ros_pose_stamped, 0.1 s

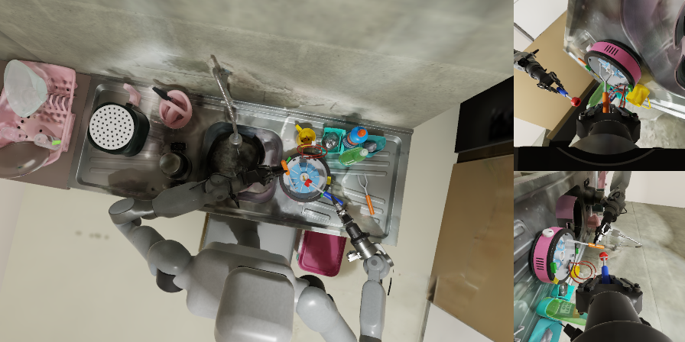R 322 -280 230, 73 68 -4, -7 14 99, 20. L 400 -81 167, 42 -87 -26, 65 48 -59, 18. Camera 263 3 1490, 8 2 -100, 20 -98 0
right_pose: {position: {x: 0.3223, y: -0.2800, z: 0.2301}, orientation: {x: 0.236, y: 0.683, z: 0.611, w: 0.324}}
right_gripper: {position: 0.0199}
left_pose: {position: {x: 0.4002, y: -0.0807, z: 0.1667}, orientation: {x: 0.187, y: 0.771, z: -0.473, w: 0.384}}
left_gripper: {position: 0.0178}

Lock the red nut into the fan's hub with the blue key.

right_pose: {position: {x: 0.3201, y: -0.2633, z: 0.2298}, orientation: {x: 0.072, y: 0.734, z: 0.600, w: 0.311}}
right_gripper: {position: 0.0000}
left_pose: {position: {x: 0.4002, y: -0.0807, z: 0.1666}, orientation: {x: 0.187, y: 0.771, z: -0.472, w: 0.384}}
left_gripper: {position: 0.0042}
